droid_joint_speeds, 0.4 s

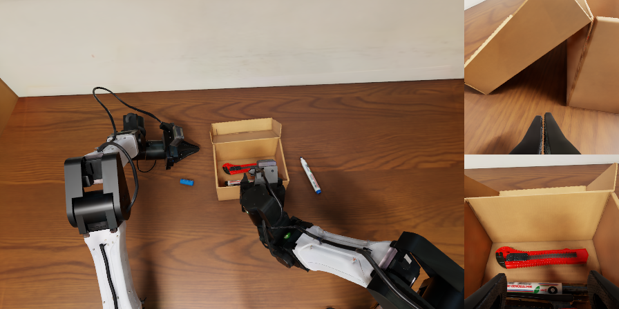R joints 45 96 39 26 34 23, 362 -29 111, 90 8 -44, 8 -100 -3, 55. L joints 6 143 99 -34 73 73, 493 142 45, 17 -94 -30, -98 -19 3, 0. Camera 43 31 792, 50 0 -87, -4 -100 -2

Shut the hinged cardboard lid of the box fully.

[0.00, 0.05, -0.02, 0.08, 0.00, 0.01, 0.42, -0.11, -0.04, -0.15, 0.47, -0.05, -0.38, 1.00]
